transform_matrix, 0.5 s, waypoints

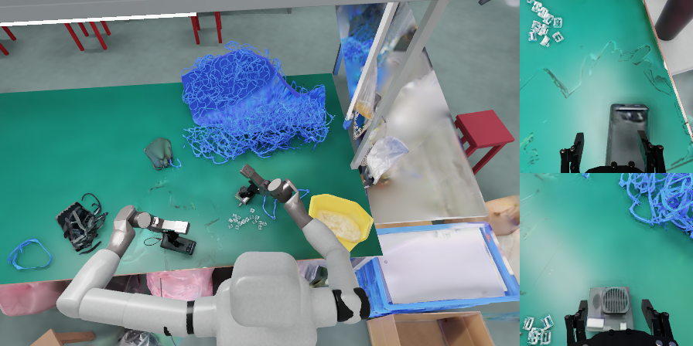R 567 39 93, 44 55 -71, 78 -63 0, 70. L 358 323 84, -2 -45 -89, -96 24 -10, 70. Camera -81 15 1359, 50 -3 -87, -7 -100 0
right matrix: 0.444 0.780 0.440 0.567 0.553 -0.625 0.551 0.039 0.705 -0.002 -0.709 0.093; gripper: 0.070
left matrix: -0.262 -0.965 -0.021 0.358 -0.859 0.243 -0.450 0.323 0.440 -0.100 -0.893 0.084; gripper: 0.070

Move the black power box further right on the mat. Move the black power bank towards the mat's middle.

right matrix: 0.442 0.781 0.442 0.567 0.552 -0.625 0.553 0.040 0.707 0.000 -0.707 0.093
left matrix: -0.340 -0.938 -0.061 0.338 -0.830 0.330 -0.450 0.346 0.443 -0.103 -0.891 0.074
